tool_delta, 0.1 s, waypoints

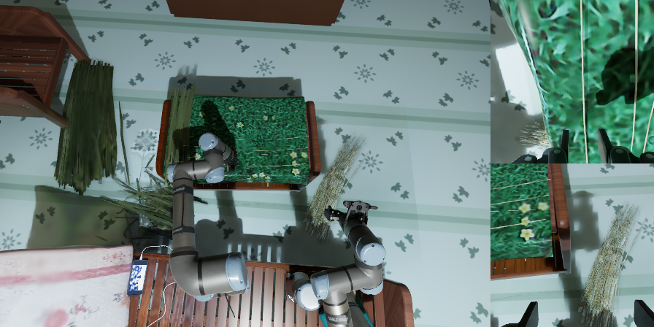R 386 1058 113, 6 86 50, 99 0 -11, 88. L -46 1253 361, 34 94 -2, 11 -2 99, 31. Camera 1497, 0 96 28, 100 0 0

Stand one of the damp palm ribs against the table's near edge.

L500506514501499494501
